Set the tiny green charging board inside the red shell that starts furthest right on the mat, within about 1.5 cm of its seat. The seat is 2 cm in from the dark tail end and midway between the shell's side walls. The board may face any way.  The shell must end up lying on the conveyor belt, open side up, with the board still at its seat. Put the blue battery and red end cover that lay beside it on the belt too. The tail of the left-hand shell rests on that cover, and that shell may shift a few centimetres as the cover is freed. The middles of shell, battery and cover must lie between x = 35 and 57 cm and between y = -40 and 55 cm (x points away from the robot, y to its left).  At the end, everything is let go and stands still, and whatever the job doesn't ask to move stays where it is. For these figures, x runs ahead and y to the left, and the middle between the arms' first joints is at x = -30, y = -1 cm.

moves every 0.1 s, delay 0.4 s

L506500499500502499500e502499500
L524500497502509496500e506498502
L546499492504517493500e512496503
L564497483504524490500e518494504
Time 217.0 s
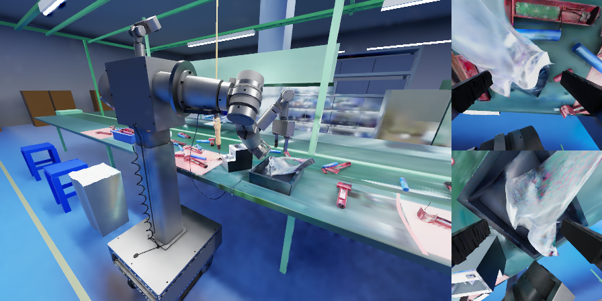C520 R584589491499600492523493403096e538576489 L358601639496600498584502446096e319587616

L577495472505531487500e522492504
L584494459505535486500e525490505
L585494446505538486500e528488505
L581494433505540486500e529487504
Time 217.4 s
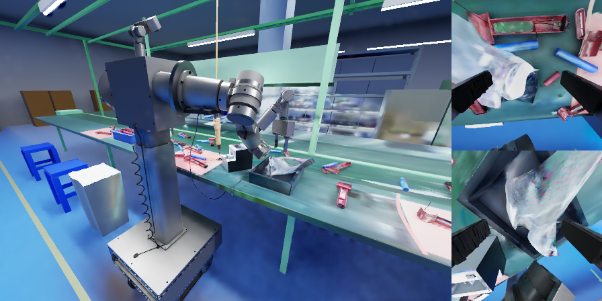C520 R584589491499600492523493403096e538576489 L370601637502600501576499435096e321586617

L571494422503539487500e530486503
L558496418502537488500e529486502
L544498419502534489500e525487501
L530500425501530491500e523488501
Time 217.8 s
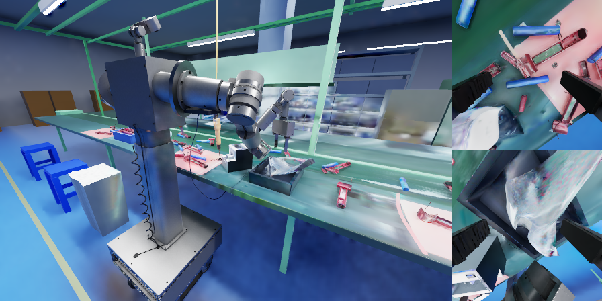C520 R584589491499600492523493403096e538576489 L407598619526597501530493405096e332582619

L519502437501525493500e518490500
L511502454500518495500e513492500
L505502473500510497500e507495500
L501501492e503498500
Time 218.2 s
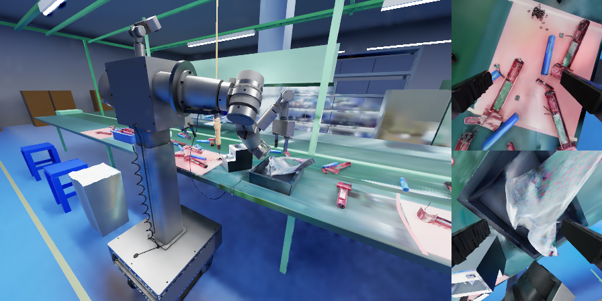C520 R584589491499600492523493403096e538576489 L435596578541589482465497406096e345576620

hold
hold
hold
hold
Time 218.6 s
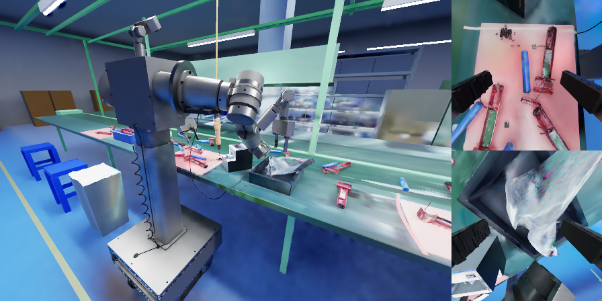C520 R584589491499600492523493403096e538576489 L440597561542587472445500417096e350573620

L505506498499499500500e499501499
L515522494498497498500e496504498
L523539490497495497500e492508496
L522549488497496497500e492510494
L517546489498497497500e492509495
L508532493500498498500e495506496
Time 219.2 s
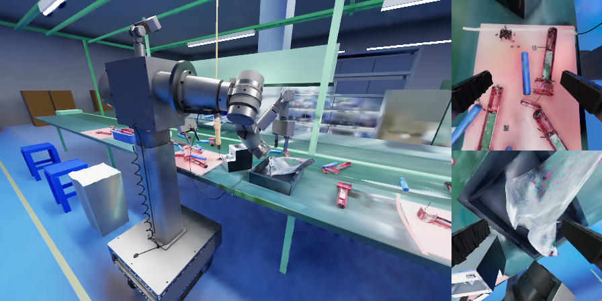C520 R584589491499600492523493403096e538576489 L441598561542586472445500417096e350573620

L501513498e497503498
L499502500
hold
hold
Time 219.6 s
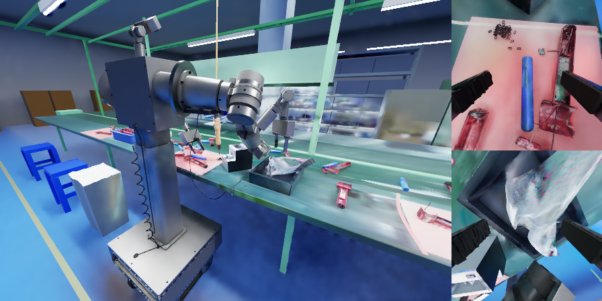C520 R584589491499600492523493403096e538576489 L451616556549582471450500413096e347576618

hold
L500501500500500500479
L500501500500500500479
L500501500500500500473
L500502500500500500477
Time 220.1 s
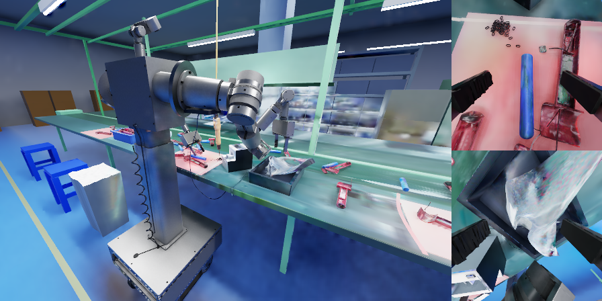C520 R584589491499600492523493403096e538576489 L451619555550582472451500413096e346577617

L501507499500500500493
L501512499e496511490
L500508499e496510491
L499508499
